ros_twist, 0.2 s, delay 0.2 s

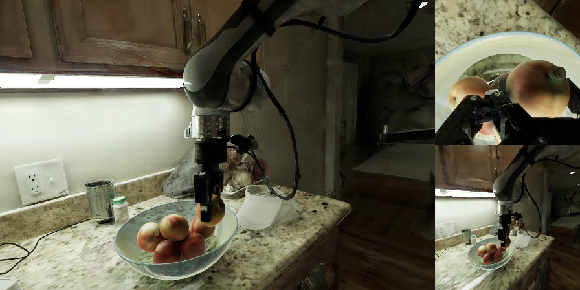R 599 3 141, -4 18 -98, -27 95 18, 64. Camera 319 400 380, 52 -84 -17, -85 -52 -7

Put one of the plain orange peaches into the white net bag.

twist: {linear: {x: 0.002, y: 0.003, z: -0.001}, angular: {x: 0.00, y: 0.00, z: 0.00}}
gripper: {position: 0.063}
